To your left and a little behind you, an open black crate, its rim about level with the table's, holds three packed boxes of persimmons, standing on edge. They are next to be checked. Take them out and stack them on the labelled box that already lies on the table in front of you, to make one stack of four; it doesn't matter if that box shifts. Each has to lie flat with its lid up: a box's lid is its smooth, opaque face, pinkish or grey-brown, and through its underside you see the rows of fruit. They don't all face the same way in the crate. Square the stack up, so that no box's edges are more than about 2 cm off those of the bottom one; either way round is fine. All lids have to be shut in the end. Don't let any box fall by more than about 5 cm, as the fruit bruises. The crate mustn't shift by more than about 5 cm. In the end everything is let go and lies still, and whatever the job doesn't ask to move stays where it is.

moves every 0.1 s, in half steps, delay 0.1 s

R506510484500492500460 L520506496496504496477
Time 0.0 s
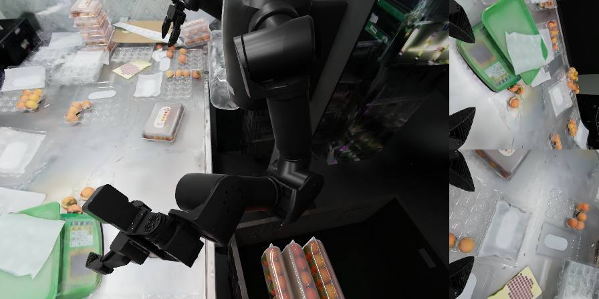C552 R426635511452584474454501589093e525609515 L433633290423559524533505594092e543623322

R512518468502484500460 L540510492492506494477
R524536444502472498460 L558538490484514486481
R530548426502462496460e538500494 L566562492478522478492
R536566412500456496460e544498494 L578582492472526470500e574456468
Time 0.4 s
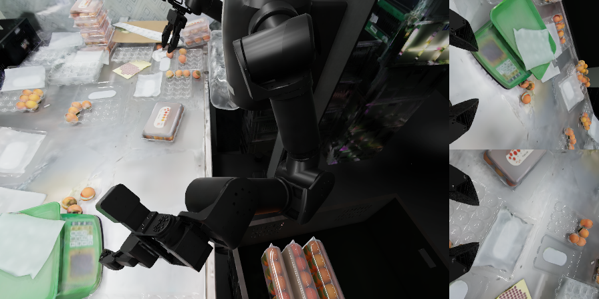C552 R429639503456584468441500581051e529611513 L440637289429566524541510591070e549620321

R540574410504454496460 L586586492470528466500e576448466
R542592410502458494468 L600582492470530464500
R542600410502458494483 L608576490470532466500
R538596422500466494500 L622566486474532466500
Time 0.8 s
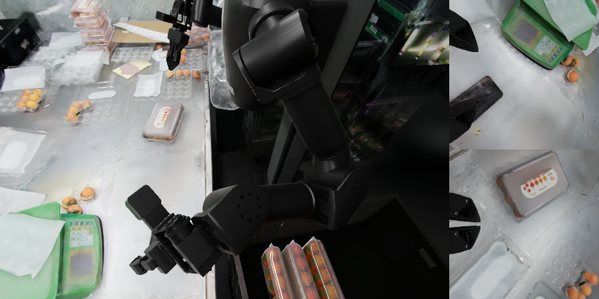C552 R435655486469586459419498559002e535611511 L458653287450584520561518577070e563611316

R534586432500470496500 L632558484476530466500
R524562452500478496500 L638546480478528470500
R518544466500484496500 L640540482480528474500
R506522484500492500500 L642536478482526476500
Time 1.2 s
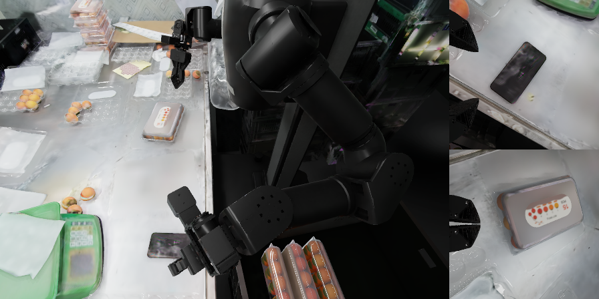C552 R440669474479586454409500542000e538612509 L483664284473595513580515558070e577599315

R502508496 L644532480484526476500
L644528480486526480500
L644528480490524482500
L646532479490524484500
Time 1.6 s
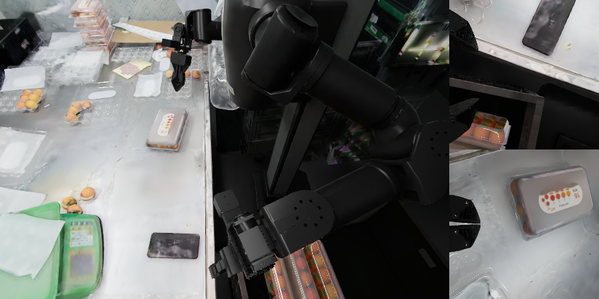C552 R441671472480586454408500540000e538612509 L510670281488599506592509539070e589584320

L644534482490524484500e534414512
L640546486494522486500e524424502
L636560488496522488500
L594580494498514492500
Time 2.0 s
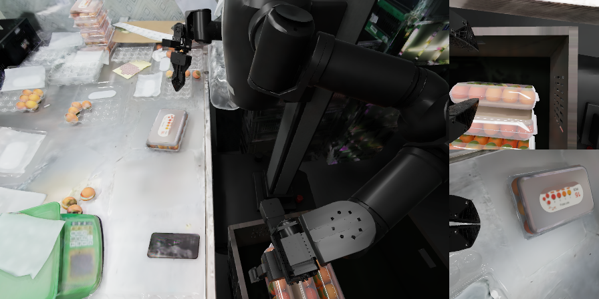C552 R441671472480586454408500540000e538612509 L537678276497600500598503522070e595572322

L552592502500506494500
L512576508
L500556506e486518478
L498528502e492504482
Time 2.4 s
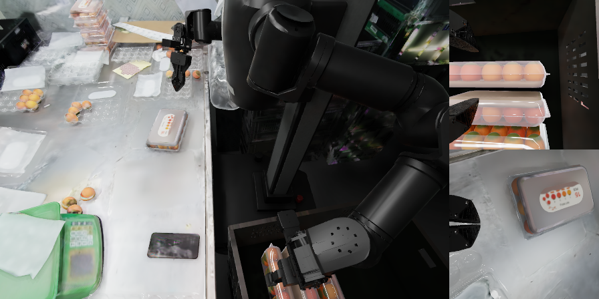C552 R441671472480586454408500540000e538612509 L547693276500600499599500517070e594574321

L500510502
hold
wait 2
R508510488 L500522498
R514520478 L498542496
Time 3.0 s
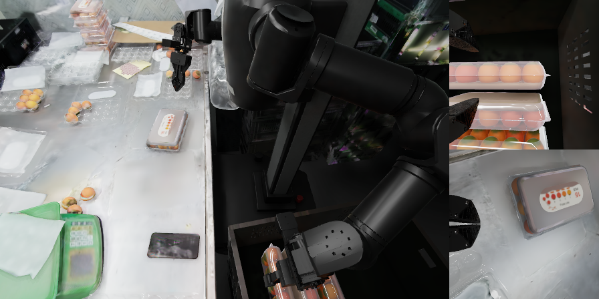C552 R441671472480586454408500540000e538612509 L547696276500600500599500517070e593575318

R522528466 L494552500
R524530464 L496554502
R526532462 L498550502
R526532462 L498546502
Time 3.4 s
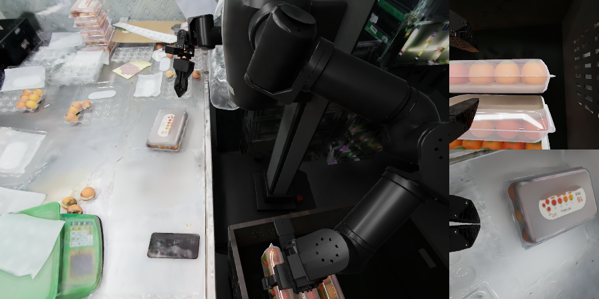C552 R444677467480586454409500540000e541613506 L547706276500600500599500517070e590580317

R526532460 L496526500
R526530460 L496508502
R522526466
R518522470
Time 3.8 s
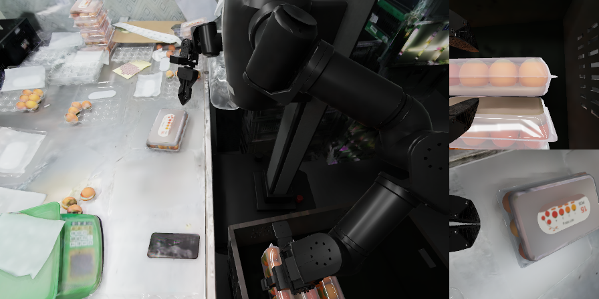C552 R449683460480586454409500540000e544615503 L547710276500600500599500517070e588584316

R510514484
R506506494
hold
hold
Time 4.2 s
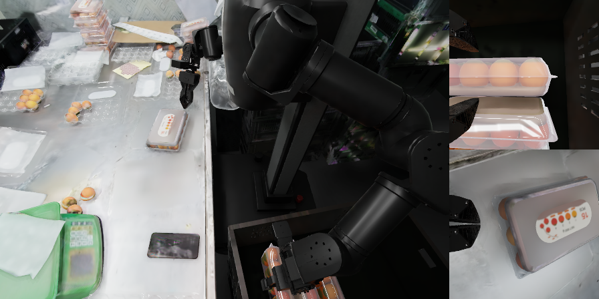C552 R451685457480586454408500540000e545615502 L547710276500600500599500517070e588584316

hold
L498500500500502502460
L498500500500502502460
L502500500500500500460
L502500500500500500460
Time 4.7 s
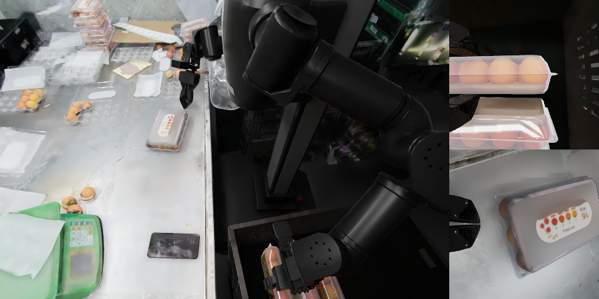C552 R450685457480586454408500540000e545615502 L546710276500600500599500516051e588584316

L502500500500500500460
L500500500500500500460
R504500480 L500480500
R508500460 L502458500
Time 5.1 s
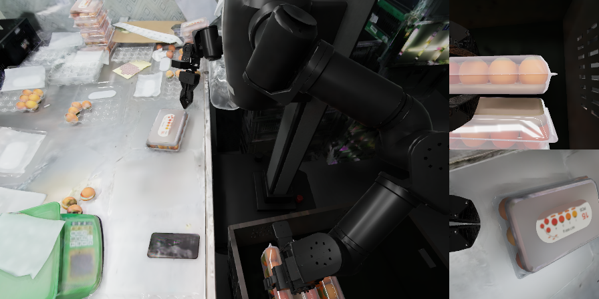C552 R451685457480587454408500540000e546615501 L546710276500600500599500516051e589583316

R514498440 L500426496
R516498436 L500408496
R518498434 L500386494
R518496432 L502372494
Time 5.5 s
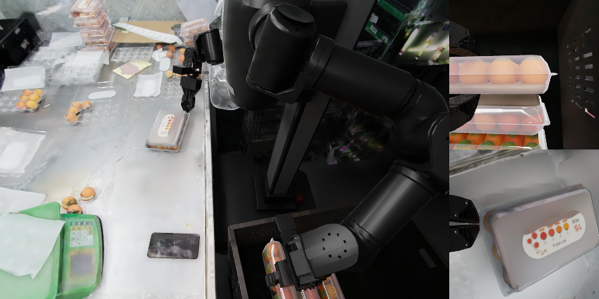C552 R454686447480587455409500540000e546617498 L546695277500600501599500517051e593574318

R514494430 L502364492
R512494430 L502362492e518398516
R508494428 L500360490500498500490e510392512
R506496428 L502360490502494500490
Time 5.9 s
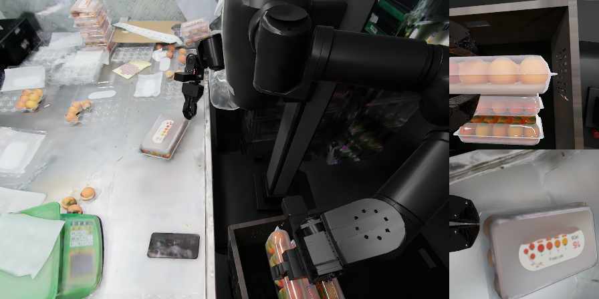C552 R457686435480587455409500540000e546619493 L545669277498600502598501518051e597557322

R500496428 L488370488510482504490
R498496430 L474380486518468506490
R500488442 L462410486524462506490
R504478454 L460436488524462506490e480464470
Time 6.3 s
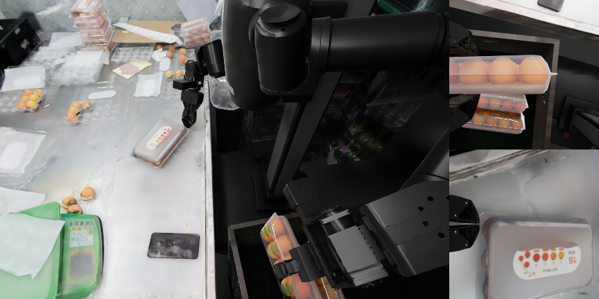C552 R458686422480587455408500540000e543622487 L541645277493599513594502535051e597543322

R510456500 L450456500526462504490e480474466
R514436538e504480552 L450464504528460500490
R500420578498496502500e500470576 L440474510528460500490
R488406584494490504500 L436480514528462500490
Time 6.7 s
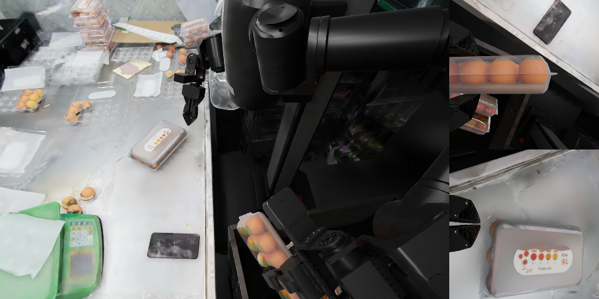C552 R461676424481586453408501539000e542621491 L530636277484594530579494562051e593539316

R474398594494492506500 L432484522530464500490
R476398596494492504500 L430488526532464500490
R474398598494492506500 L428492532532464498490
R474400600496494506500 L422494536532464496490
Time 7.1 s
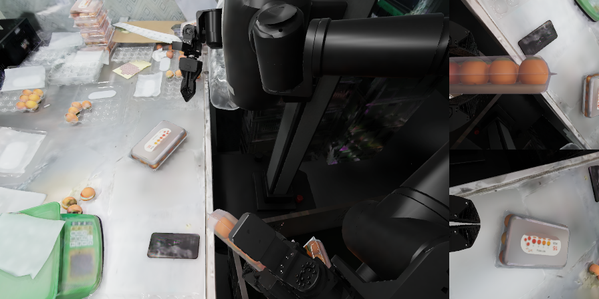C552 R458656440485583446405502531000e542615504 L517633282473586544557477579051e589540309

R476410592496496504500 L418496542532466496490e482536464
R476418580496496506500 L418500546532466498490e484546468
R480440560e488470540 L414502552534466500490
R484458544500500504500e490464546 L416504558536466498490
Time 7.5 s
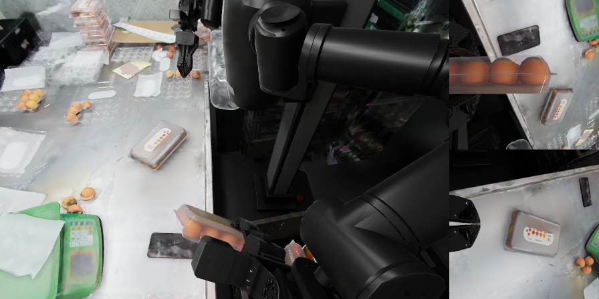C552 R455639456486580442403501526000e541611509 L502634290462575554533456584051e585546302

R494480524 L416508566536466496490
R496494510 L418508572536468498490
L420510582538468500490e490580492
Re502474524 L420514590540468500490e492588502
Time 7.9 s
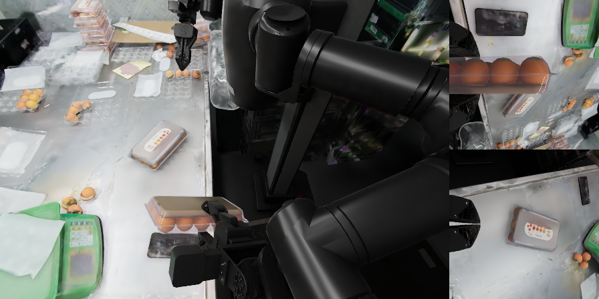C552 R454635460485580442403500525000e540607515 L486637303450562560510435576051e581556297

Re502470528 L422516602542470504490
R500500506 L426516608542470504490
L436520618544470506490
L440520628544472508490
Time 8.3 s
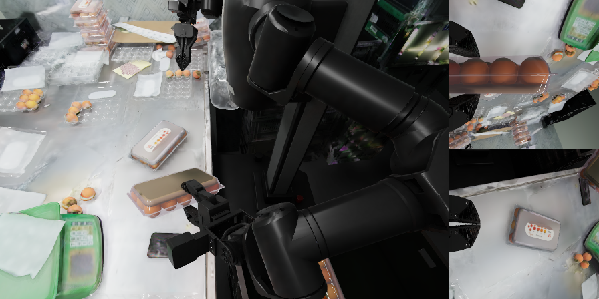C552 R454635460485580442403500525000e540604517 L471642322435546561494417556051e581572300

Re500478518 L452522636542476508490
Re502476520 L460518638542478510490
L470520640540480512490e514590606
L476520640538482512490e510582614
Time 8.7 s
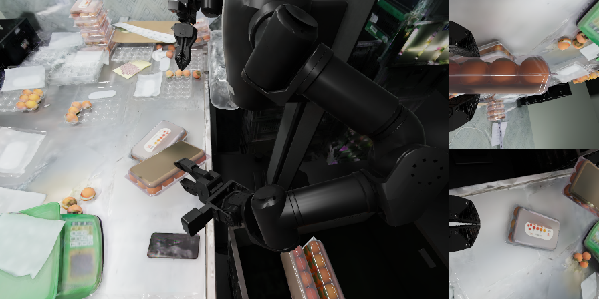C552 R454635460485580442403500525000e540602519 L463649347423527558490405531051e583588313

L478516638536482514490
L482518634534484514490
L480518622528488512490e484546564
L476516606524490512490e474542540
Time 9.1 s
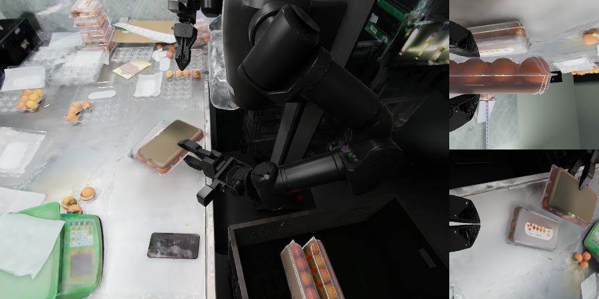C552 R454635460485580442403500525000e540602520 L460656373415509552495401509051e584601334

Re502488510 L472508574514496508490
Re502488510 L470504554510500504490
L476494518504498504490
L488490506e490506486
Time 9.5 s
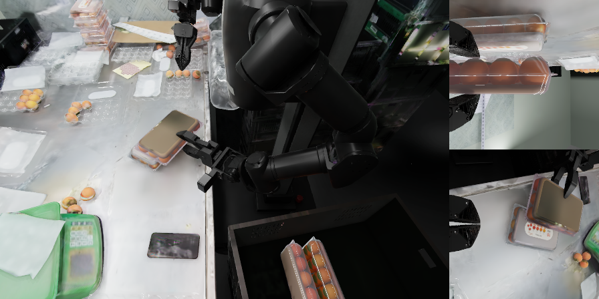C552 R454635460485580442403500525000e540600521 L456659386414502550498400501051e580607339

L494490502e496500480
L498490506
L496488504
L496488500
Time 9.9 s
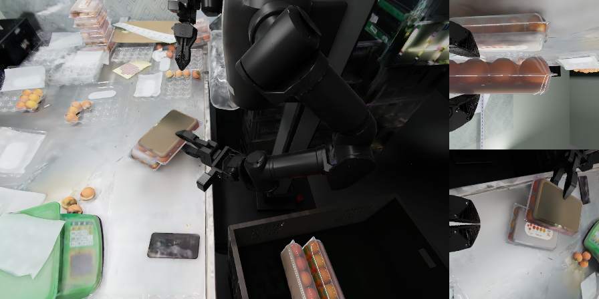C552 R454635460485580442403500525000e540600521 L455660387413502550498400501051e579608337

L496490500
L496490502
L498494502
hold
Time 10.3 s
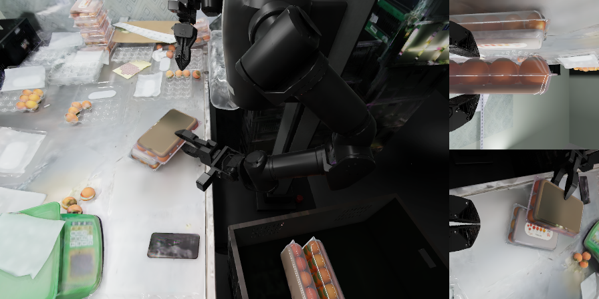C552 R454635460485580442403500525000e540600521 L455659387413501550499400500051e579608337

hold
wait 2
R500500500500500500540 L484512508
R500500500500500500540 L470524516
R500500500500500500540 L458536524e454538494
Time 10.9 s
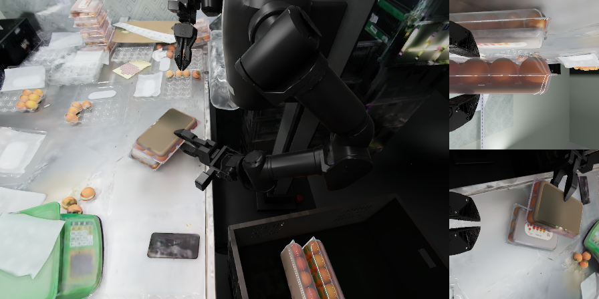C552 R454635460485580442403500525016e540600521 L453659388413501550499400500051e577610337

R500500500500500500540 L454542528500498500490e448540490
R500500500500500500540 L470538524
R500500500500500500540 L486532516
R500500500500500500530 L494530506
